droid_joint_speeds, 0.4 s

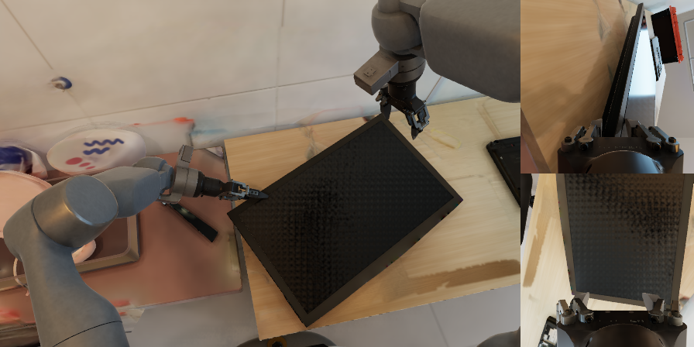R joints -97 -73 44 81 47 7 -73, 502 -335 297, -8 -32 -95, 91 37 -21, 75. L joints 147 74 -52 -60 -142 28 64, 497 -20 61, -18 -89 -43, -28 -37 88, 34. Camera 129 56 927, 45 -9 -89, -19 -98 0

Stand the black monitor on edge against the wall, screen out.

[0.00, 0.00, 0.00, 0.00, 0.00, 0.00, 0.00, 0.28, -0.04, -0.02, 0.00, -0.05, 0.02, -0.03, 0.00, 1.00]
